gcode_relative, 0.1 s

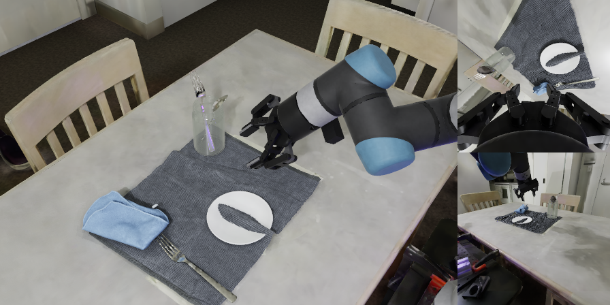R 534 -25 174, 59 30 -75, -73 59 -33, 61. Camera 161 497 803, 45 -54 -71, -77 -63 0

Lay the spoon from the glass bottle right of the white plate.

G91 G1 X16.8 Y-11.9 Z3.6 A2.7 B-2.3 C-3.3 S61.0
